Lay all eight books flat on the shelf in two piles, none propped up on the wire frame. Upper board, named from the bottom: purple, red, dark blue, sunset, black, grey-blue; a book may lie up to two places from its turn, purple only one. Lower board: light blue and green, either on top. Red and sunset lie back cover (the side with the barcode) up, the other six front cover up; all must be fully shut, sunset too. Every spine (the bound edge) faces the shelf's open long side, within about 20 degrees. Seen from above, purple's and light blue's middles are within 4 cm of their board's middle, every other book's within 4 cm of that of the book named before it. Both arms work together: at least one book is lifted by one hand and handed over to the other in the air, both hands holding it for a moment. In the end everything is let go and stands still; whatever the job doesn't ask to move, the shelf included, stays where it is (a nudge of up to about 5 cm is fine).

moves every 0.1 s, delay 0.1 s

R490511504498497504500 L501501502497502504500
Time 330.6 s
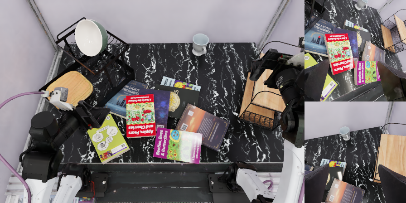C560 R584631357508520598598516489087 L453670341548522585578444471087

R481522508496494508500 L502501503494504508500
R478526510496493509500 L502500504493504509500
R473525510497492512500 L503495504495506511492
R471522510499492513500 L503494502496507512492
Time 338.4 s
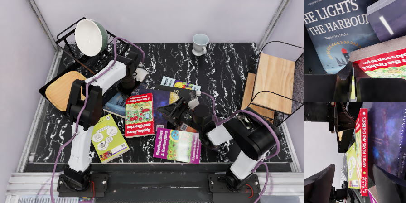C560 R507718363426520564532595506067 L467734387504600509577503436000

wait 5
R498502500500502501500
R496505499500503501500
R494508500500505501500
R496512502500507500500
R496512506500508500500
R495509509500507500500
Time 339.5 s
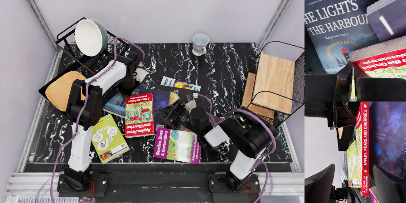C560 R503720361426520564531595506067 L467734387504600509577503436000

R491506512501505500500
R486505513501503500500
R481507514
R478509515500501500500
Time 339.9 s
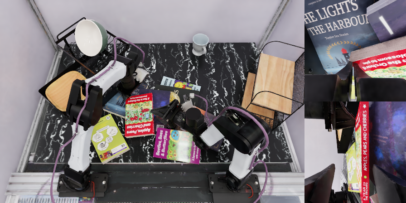C560 R499721363426520565531595506067 L467734387504600509577503436000

R476511515500501500500
R473510516500500500500 L502500499
R481508513 L503500499
R493506508 L503500499
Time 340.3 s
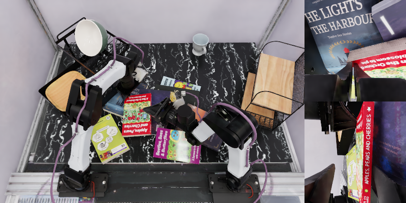C560 R491723366425519563530595507067 L466734388503600509577504436000

R501506505500503499478 L500489495
R503505504500503499478 L497478492
R502504505500503500460 L491467485
R502502504501502500460 L485456481
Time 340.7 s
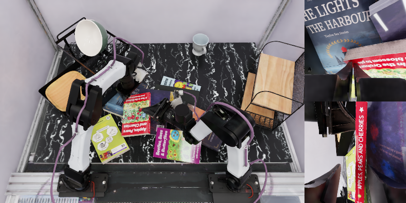C560 R489724367425520563531595507043 L466734386504600506577501436000

R501500504501502501462 L482450481504500500500
R500497503502501501483 L480446479504500500500
R499492503502501503486 L479452480503500501500
R499491503503501503486 L478462481
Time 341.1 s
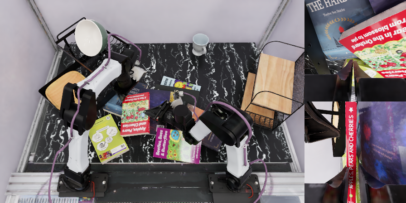C560 R490727367426523563533594505015 L464723381505600507577501436000

R501485501503501503486 L481474486
R503480499503500503490 L485482490
R503480498502500503490 L488487494
R504476497502500503490 L490488496503501501500
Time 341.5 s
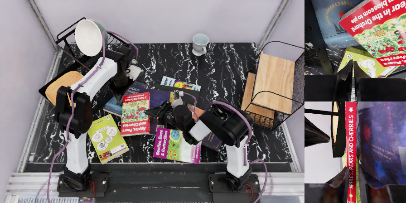C560 R490726367426523564533594504015 L461718378504600506577500437000

R505474496502500503490 L490487498504501501500
R507476495502500503490 L491487498504501500500
R507482495 L492487500504500500500
R507486494 L494491501503500501500
